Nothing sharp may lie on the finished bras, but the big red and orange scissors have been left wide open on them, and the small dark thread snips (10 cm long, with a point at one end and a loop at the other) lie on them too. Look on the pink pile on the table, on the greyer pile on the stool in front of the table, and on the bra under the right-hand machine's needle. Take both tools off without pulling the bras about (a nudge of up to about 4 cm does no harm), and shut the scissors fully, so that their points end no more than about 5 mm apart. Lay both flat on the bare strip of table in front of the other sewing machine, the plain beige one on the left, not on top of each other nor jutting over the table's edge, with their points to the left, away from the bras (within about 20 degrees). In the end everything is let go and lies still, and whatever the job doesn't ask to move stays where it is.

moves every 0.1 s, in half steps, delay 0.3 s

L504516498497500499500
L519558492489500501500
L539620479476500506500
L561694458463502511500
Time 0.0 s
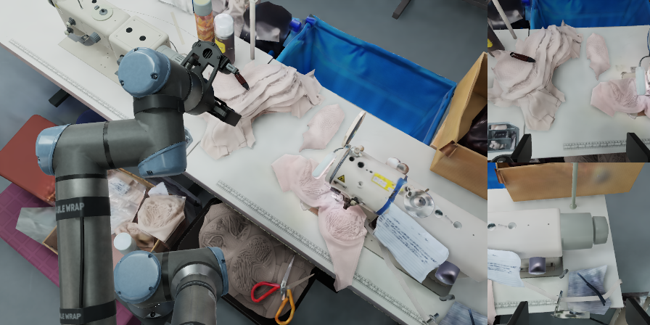C564 R627692267531587538578499438088 L487692377532587538578499437088

L580762425454502520500
L566722432462502518500
L568756395460502526500
L547688415470502521500
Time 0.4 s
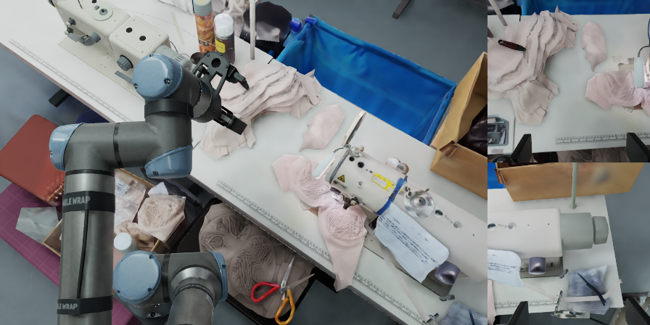C564 R627692267531587538578499438088 L491704375530590530578495437088

L545726378468502529500
L532750341468502538500
L522706365474502532500
L503716339477504537500
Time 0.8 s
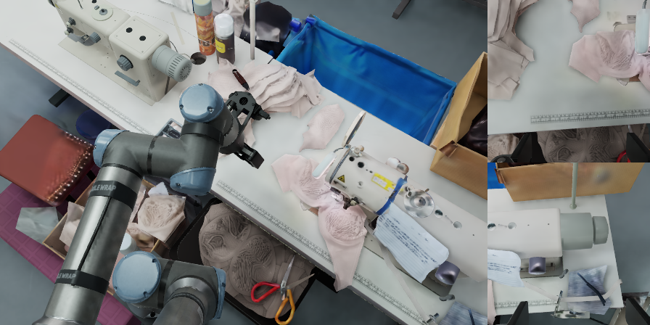C564 R627692267531587538578499438088 L499733365522596514578491438088

L484704333483504539500
L482656366488504532500
L472638374491504530500
L473602403495504523500
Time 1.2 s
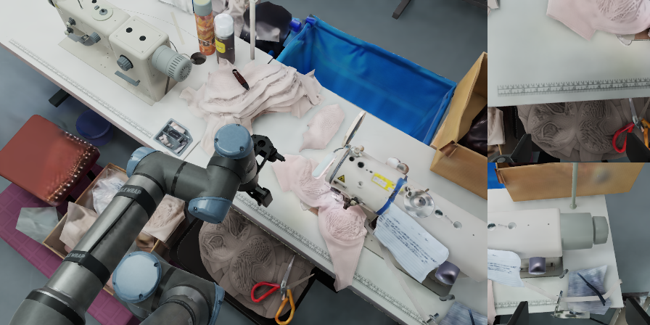C564 R627692267531587538578499438088 L502759348509600502578495438088

L477570433497504515500
L484542458499502510500
L490522478
L496512489
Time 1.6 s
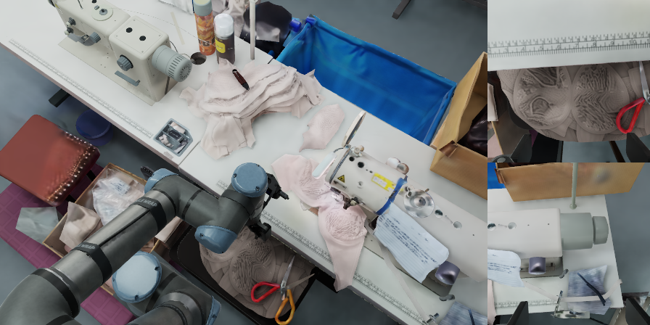C564 R627692267531587538578499438088 L499777333496600498577502437088

L497506495
hold
hold
hold
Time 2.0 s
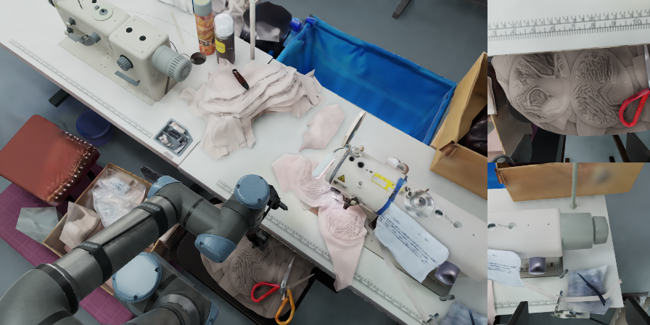C564 R627692267531587538578499438088 L498781329493600497577504436088

hold
L510504497
L533522485500502500500
L565550460500504500500
L597582427499506498500
L619612388499508498500
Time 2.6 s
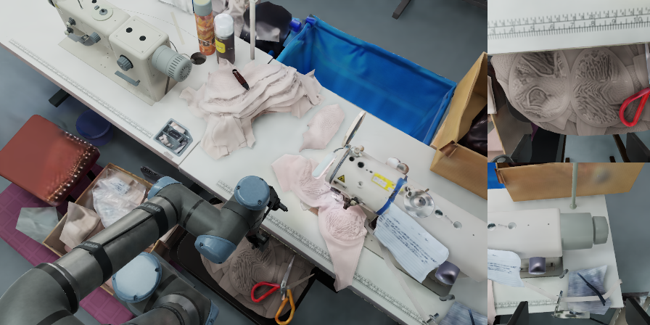C564 R627692267531587538578499438088 L498781328492600497577504436088

L625636348499510498500
L612652316499512498500
L581620347500510500500
L557618341500508500500
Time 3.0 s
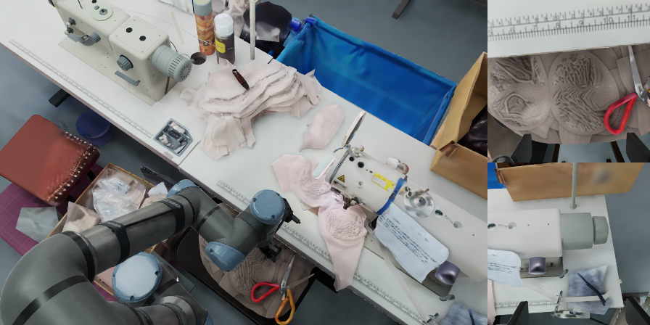C564 R627692267531587538578499438088 L508790321493600497575504434088

L534604354498506501500
L522586377
L511560412
L506536444
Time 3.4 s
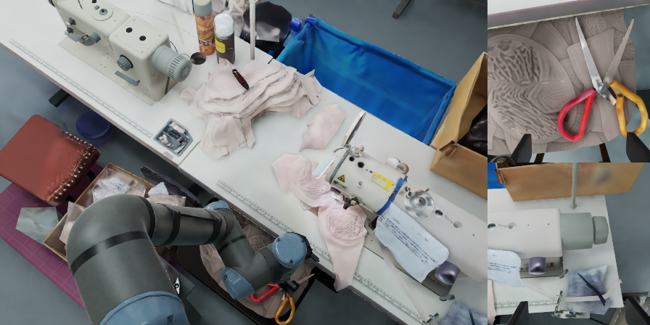C564 R627692267531587538578499438088 L519806302493600498573504431088

L503520471
L501510486
L501504493
hold
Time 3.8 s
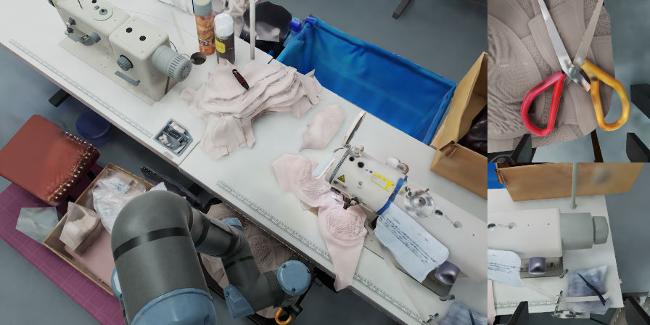C564 R627692267531587538578499438088 L521814290492600497572504430088

hold
hold
hold
hold
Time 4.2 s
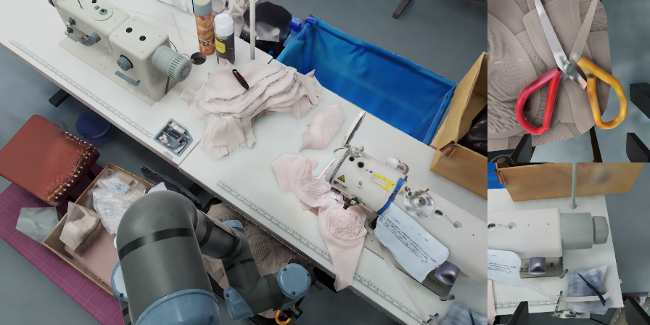C564 R627692266531587538578499438088 L521815289492600497572503430088

L501502502502502499500
L501504502
L502506504504502500500
L501508502
L501508502
L501508502504500500500
L502508504
L502508504504500500500
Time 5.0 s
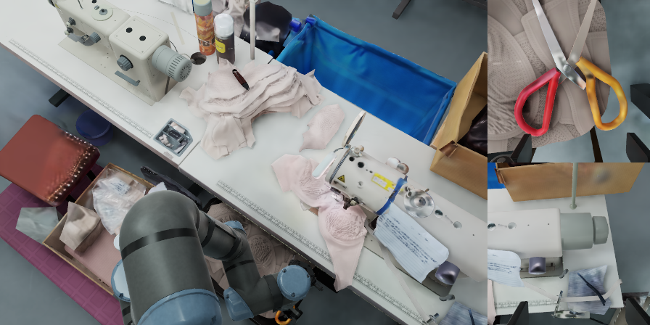C564 R627692266531587538578499438088 L522815289492600498571504430088

L502508504
L501508502504500500500
L501508502
L501508502
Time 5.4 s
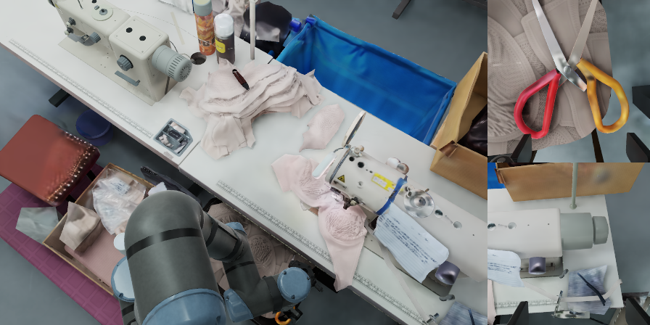C564 R627692266531587538578499438088 L522816289493600500571505430088

L499508503504500500500
L499508503
L498508501
L498508501
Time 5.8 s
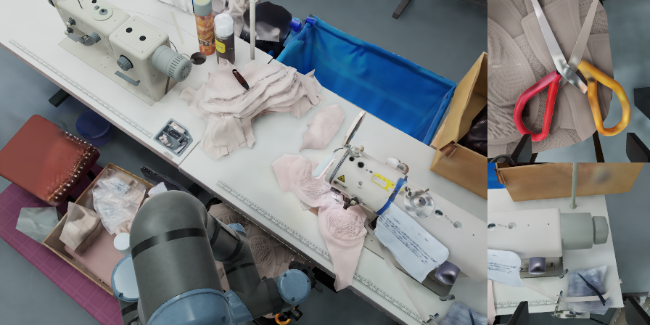C564 R627692266531587538578499438088 L522817289493600501571506430088

L498508501504500500500
L499508503
L501508502
L501508502
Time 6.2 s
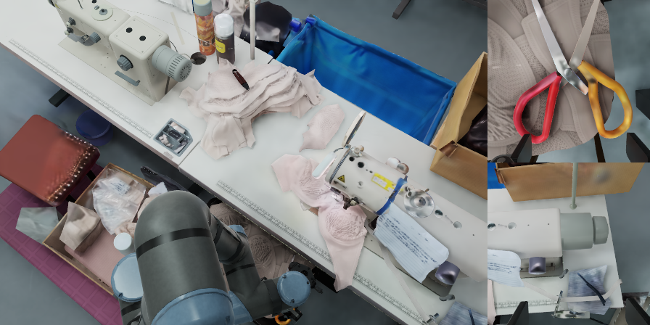C564 R627692266531587538578499438088 L522818289493600502571507430088

L501508502
L501508502503500501500
L501508502
L501508502
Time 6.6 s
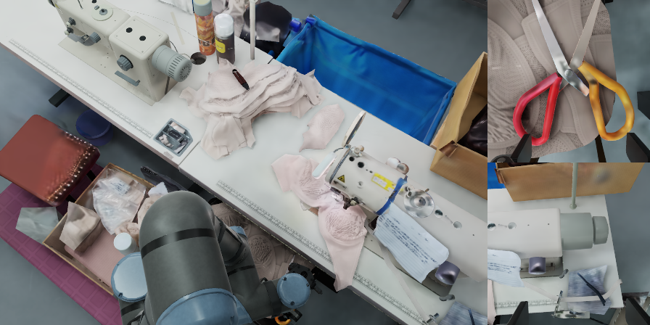C564 R627692266531587538578499438088 L522819289493600504571508430088

L501508502
L501508502504500498500
L501508502
L501508502
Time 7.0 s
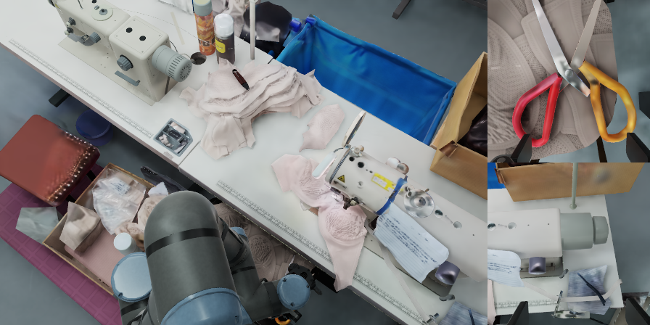C564 R627692266531587538578499438088 L522820289492600504571508430088

L499510503
L499510503
L499510503
L499508503
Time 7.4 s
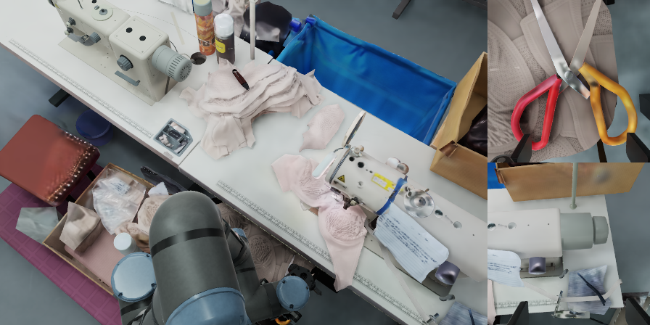C564 R627692267531587538578499438088 L522821290493600505571509430088

L499508503503500501500
L499508503
L499508503
L500508500
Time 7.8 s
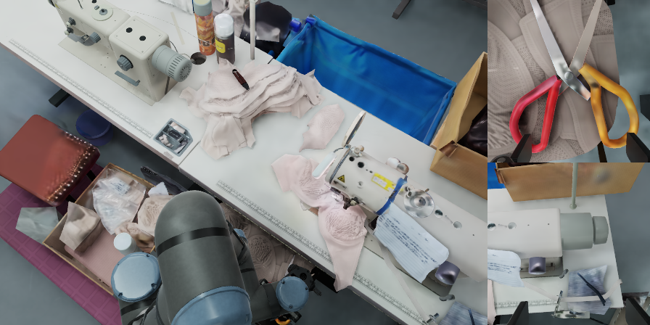C564 R627692267531587538578499438088 L522822290493600506571509430088

L501506502
L501506502
L501506502
L501508502
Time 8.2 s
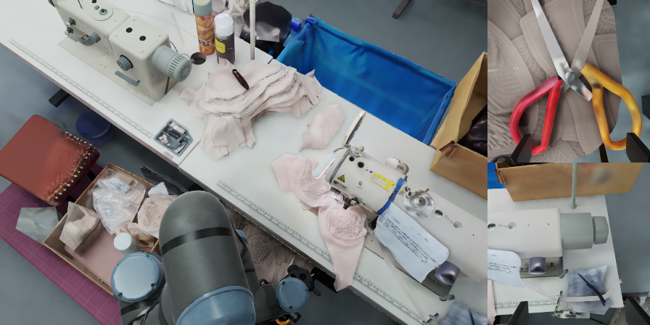C564 R627692267531587538578499438088 L522823290493600506571509430088

L501508502
L501508502502500499500
L501508502
L501508502
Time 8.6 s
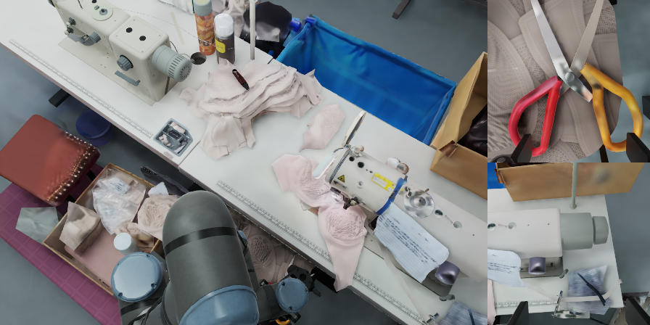C564 R627692267531587538578499438088 L522824290493600506571510430088

L499508503
L498508501
L498510501
L498510501503498501500
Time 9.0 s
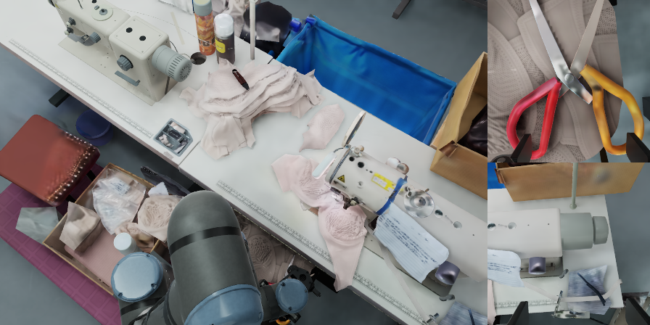C564 R627692267531587538578499438088 L522825290493600507571510430088

L499510503
L499508503
L501508502
L501508502
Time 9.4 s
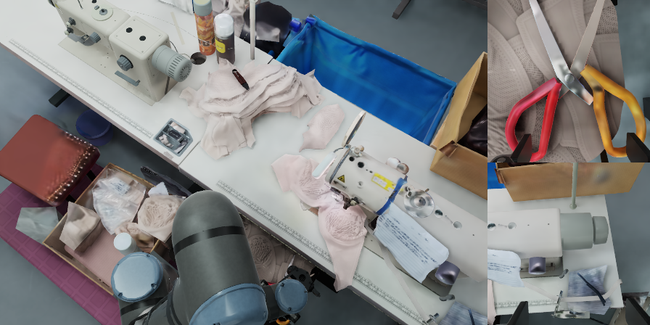C564 R627692267531587538578499438088 L522826290493600507571510430088

L503508501
L501506502
L501506502
L501506502
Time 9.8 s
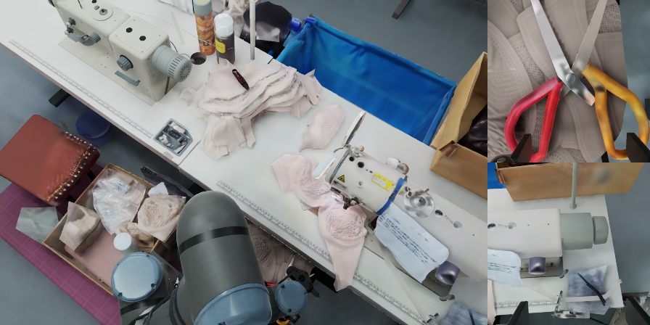C564 R627692267531587538578499438088 L521827290493599508571511431088

L501508502
L501508502
L501508502
L502508504
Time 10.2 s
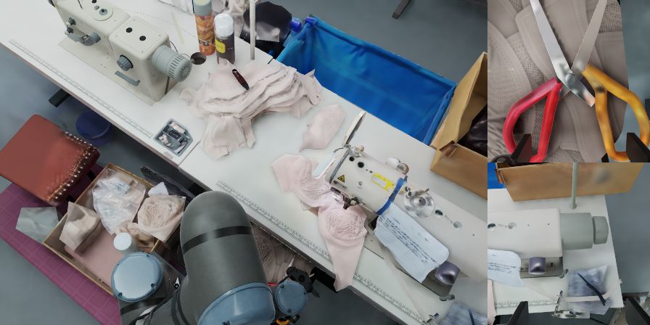C564 R627692267531587538578499438088 L521828290493599508571511431088

L502508504
L502508504
L502508504
L502508504
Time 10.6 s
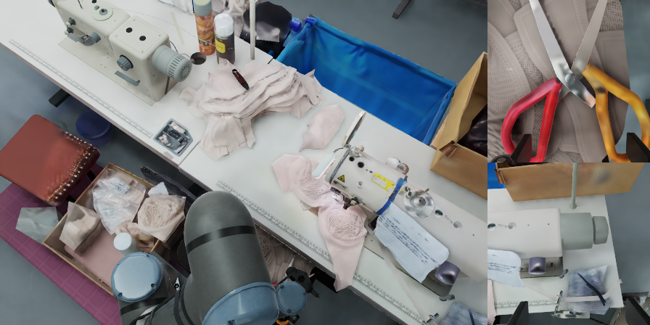C564 R627692267531587538578499438088 L521829290493599508571511431088

L501508502
L501508502
L501508502
L502508504
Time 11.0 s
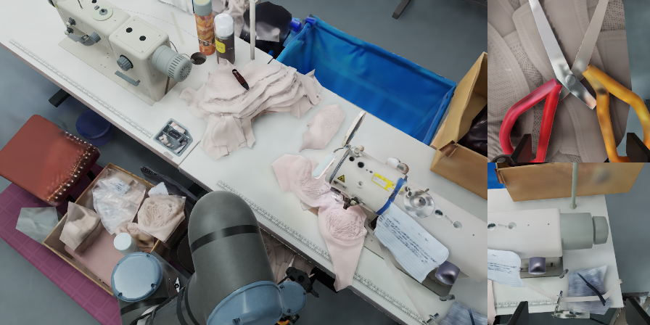C564 R627692267531587538578499438088 L521830290493599508571511431088

L502508504
L502510504
L502510504
L501508502
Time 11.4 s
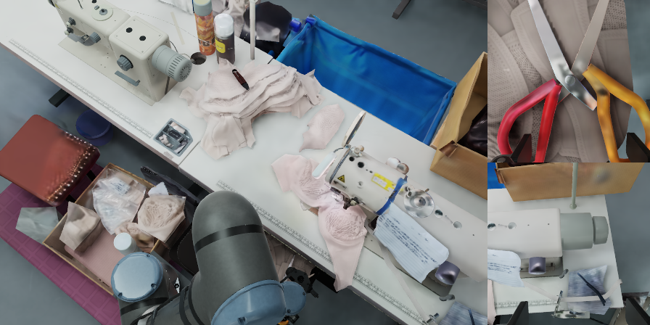C564 R627692267531587538578499438088 L521831290493599508571511431088

L501508502
L501506502502502499460
L501504502502500499460
L501502502502500499460
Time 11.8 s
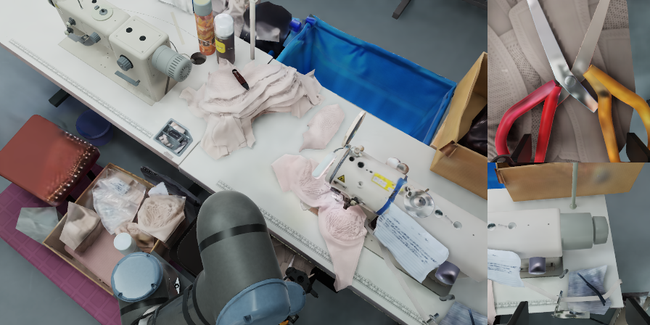C564 R627692267531587538578499438088 L521832291493599508571511431088

hold
L501500502500500500460
L498500501501500502460
L498500501501500502460
